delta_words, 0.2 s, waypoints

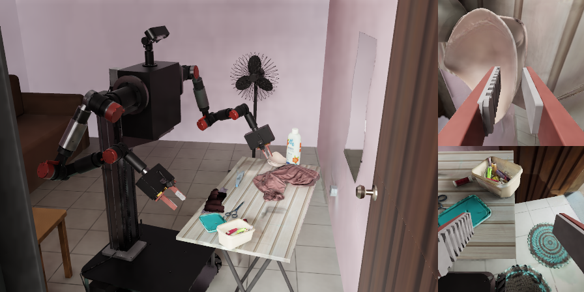R -156 738 1409, 74 62 -26, -34 1 -94, 70. L 272 827 2117, 47 88 -12, -85 48 22, 18. Camera 888, 0 34 94, 100 0 0

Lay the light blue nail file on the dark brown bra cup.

R right 0 tipaway 0 L right 0 tipaway 0 open 1
